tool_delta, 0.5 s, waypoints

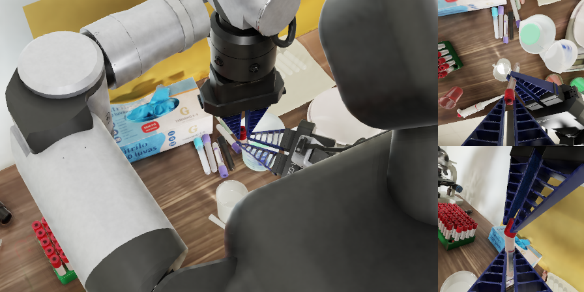R 39 802 568, -93 0 36, 32 -42 85, 11. L 36 756 553, 1 100 1, 96 -1 28, 14. Camera 977, 0 82 57, 100 0 0

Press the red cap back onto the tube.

R502490500500500540489 L500500507500500500486
